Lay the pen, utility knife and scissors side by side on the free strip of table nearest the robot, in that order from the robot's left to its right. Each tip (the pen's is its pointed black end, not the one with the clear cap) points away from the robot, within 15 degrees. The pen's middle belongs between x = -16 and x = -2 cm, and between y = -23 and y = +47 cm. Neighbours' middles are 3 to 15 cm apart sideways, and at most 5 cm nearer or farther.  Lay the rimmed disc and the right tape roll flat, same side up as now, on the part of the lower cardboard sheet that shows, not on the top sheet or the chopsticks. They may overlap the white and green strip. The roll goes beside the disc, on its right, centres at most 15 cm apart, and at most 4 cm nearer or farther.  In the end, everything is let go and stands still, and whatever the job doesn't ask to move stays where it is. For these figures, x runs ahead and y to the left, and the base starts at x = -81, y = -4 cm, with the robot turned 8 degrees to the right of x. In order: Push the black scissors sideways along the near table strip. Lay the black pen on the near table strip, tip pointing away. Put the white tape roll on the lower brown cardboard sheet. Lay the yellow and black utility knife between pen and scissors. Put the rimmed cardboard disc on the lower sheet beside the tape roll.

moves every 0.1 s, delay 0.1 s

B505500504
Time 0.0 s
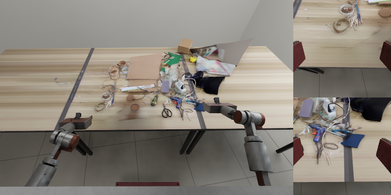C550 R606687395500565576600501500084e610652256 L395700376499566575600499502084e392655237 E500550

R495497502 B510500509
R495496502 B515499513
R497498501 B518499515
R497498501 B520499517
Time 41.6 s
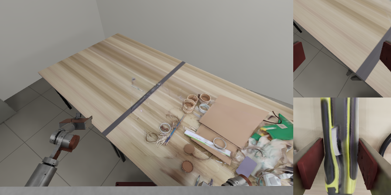C550 R587753269500600499582499442035e627646206 L396700378499566575600499502084e393654239 E500550

R499508501500499500490
R500506501
R500504500
R500502500500500500517
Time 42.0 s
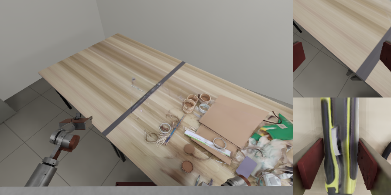C550 R588756270501600499582499443035e627646206 L396700378499566575600499502084e393654239 E500550

R499501500500500500517
R499501500500500500512
hold
hold
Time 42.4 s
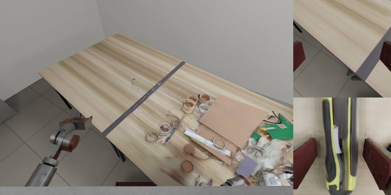C550 R588756270501600499582499443052e627646206 L396700378499566575600499502084e393654239 E500550

hold
R500485500
R500470500
R499470505501503500478
R498476508500506500478
R498488506500503500491
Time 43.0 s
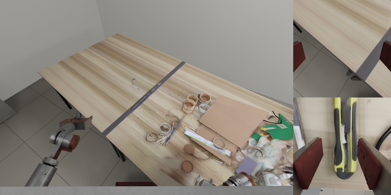C550 R587746272501600500580499441035e628646205 L396700378499566575600499502084e393654239 E500550

R499497502
hold
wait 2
R496502510500502501500e498504510
R488507535500505501500e493512536
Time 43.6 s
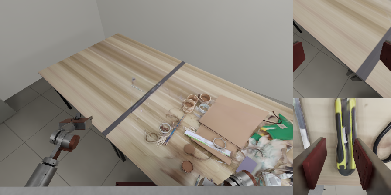C550 R587744273501600500579499439030e627647208 L396700378499566575600499502084e393654239 E500550

R480508563500508501500e487518564
R476504580500509500500e484517580
R481498576501508499500e486509575
R487495554501505499500e490503552
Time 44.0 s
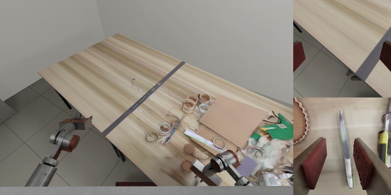C550 R580747298501600500571499430030e623652230 L396700378499566575600499502084e393654239 E500550

R495497523e496500521
R499499505
hold
hold
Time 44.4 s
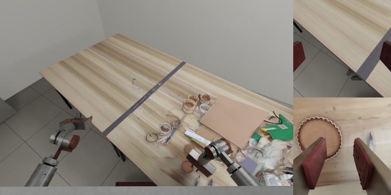C550 R577745309501600500569500427030e620653242 L396700378499566575600499502084e393654239 E500550

hold
R498506499
R496511497
R497507498
R498508499
R498511499
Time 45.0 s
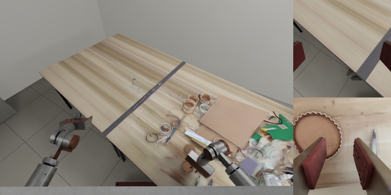C550 R576749307501600500569499427030e619653241 L396700378499566575600499502084e393654239 E500550

R498513499
R498513499
R499511499
R500510500
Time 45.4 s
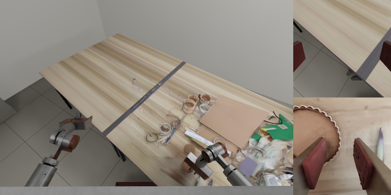C550 R576754306501600499568499427030e618653241 L396700378499566575600499502084e393654239 E500550

R500508500
R500506500
R500504500
R500503500
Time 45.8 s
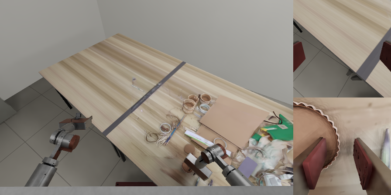C550 R576757306501600499568499427030e617653242 L396700378499566575600499502084e393654239 E500550

R500502501500500500470
R500501501500500500470
R500500500500500500489
hold
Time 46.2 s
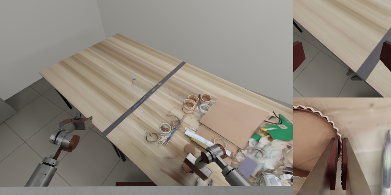C550 R576758306501600499568499427004e616653242 L396700378499566575600499502084e393654239 E500550

hold
hold
R500495500
R500490500
R505479506500506500497
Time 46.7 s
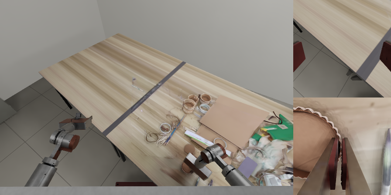C550 R575756306501600500569499427004e617653242 L396700378499566575600499502084e393654239 E500550

R509469512500511500497
R511465514501512500497
R511465514500513500497
R506481508500507500497
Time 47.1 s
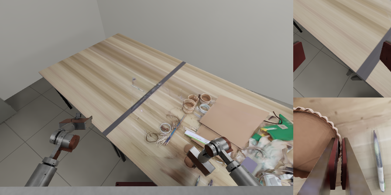C550 R578743311500600500557500418003e619653242 L396700378499566575600499502084e393654239 E500550

R502496502
hold
hold
hold
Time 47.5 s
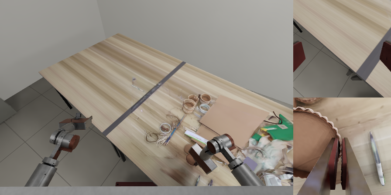C550 R579740313500600500553500415003e619653243 L396700378499566575600499502084e393654239 E500550

R501501503500501500497e501500504
R505506512499504500497e502499513
R511512523498508501497e504497525
R518514534499511501497e507494534
R524513543499514500497e508491541
